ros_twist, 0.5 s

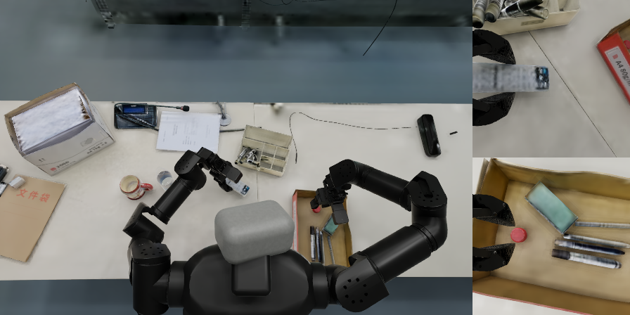R 306 -338 54, -8 -2 -100, -14 99 0, 29. L 405 26 50, -14 -42 -90, -81 56 -14, 48. Camera 8 41 1311, 38 -1 -92, 1 -100 2

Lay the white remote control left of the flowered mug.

right_twist: {linear: {x: 0.000, y: 0.000, z: 0.000}, angular: {x: 0.00, y: 0.00, z: 0.00}}
right_gripper: {position: 0.029}
left_twist: {linear: {x: 0.233, y: 0.353, z: 0.211}, angular: {x: -0.15, y: -0.58, z: 0.92}}
left_gripper: {position: 0.004}
